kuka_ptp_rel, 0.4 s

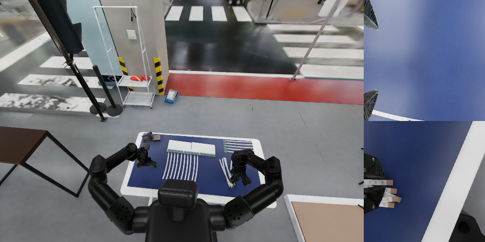R joints -95 -64 122 -88 72 -64 13, 314 -426 20, -15 -3 -99, -28 96 1, 11. L joints -87 52 -104 -85 145 52 54, 424 258 61, 0 0 -100, -5 -100 0, 95. Camera -124 -23 1308, 65 0 -76, -2 -100 -2

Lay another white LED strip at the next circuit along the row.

R: PTP_REL {A1 -2.48, A2 -1.44, A3 -0.39, A4 -1.36, A5 -1.03, A6 -2.71, A7 0.97}
R: GRIP(3.6)
